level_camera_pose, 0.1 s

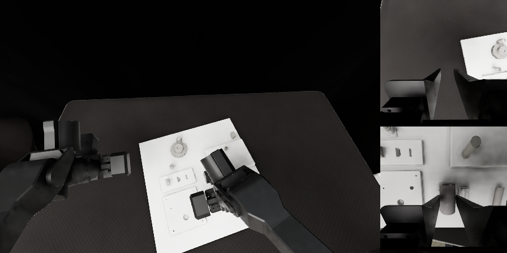R 74 556 109, -6 98 20, 96 0 28, 27. L -268 485 182, -6 91 42, 99 0 13, 26. Camera 605, -3 84 55, 100 3 0
R519639277494598520596500528027 L433621296494591542599500513026

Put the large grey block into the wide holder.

R519640277493598519596501528000 L433621296494591542599500513028
